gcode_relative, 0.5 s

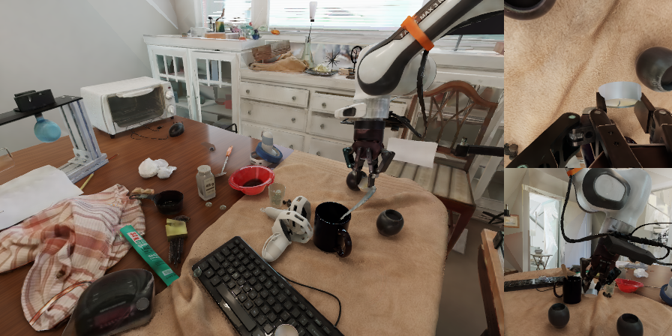R 434 -127 103, -17 30 -94, -90 34 27, 34. Camera 382 544 503, 45 -73 -51, -85 -52 0

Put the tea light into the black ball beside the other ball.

G91 G1 X-44.2 Y22.4 Z11.2 A12.5 B-2.8 C-0.1 S0.0
